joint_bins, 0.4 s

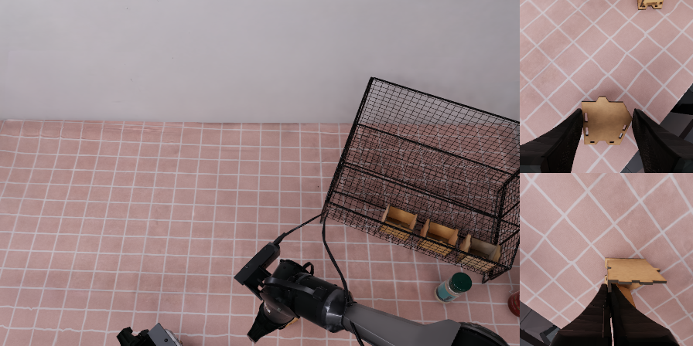R joints 53 102 -63 -1 52 8, 189 -28 59, 0 1 -100, 73 -68 -1, 2. L joints -49 50 -10 -6 23 3, 119 160 64, 33 -36 -87, -74 -67 0, 51. Camera 18 8 939, 47 0 -88, 0 -100 1

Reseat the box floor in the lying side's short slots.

128 128 128 128 128 128 0 128 128 128 128 128 128 101
